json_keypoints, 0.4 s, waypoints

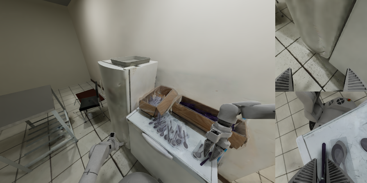R 262 -438 47, -34 19 -92, 88 42 -23, 20. L 445 224 -177, 50 0 -87, 0 -100 0, 119. Base. Camera 58 25 663, 86 -1 -52, 0 -100 1
{"right": {"points": [302.2, -460.9, 157.8, 244.1, -446.3, 52.0, 279.2, -429.6, 42.6]}, "left": {"points": [384.9, 224.6, -73.3, 444.9, 154.6, -177.0, 444.9, 293.8, -177.5]}, "base": [0.0, 0.0, 0.000]}

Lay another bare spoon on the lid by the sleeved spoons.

{"right": {"points": [317.6, -352.9, 182.1, 245.0, -376.2, 87.1, 278.8, -363.2, 67.2]}, "left": {"points": [385.1, 224.6, -73.0, 445.1, 154.6, -176.7, 445.1, 293.8, -177.2]}}
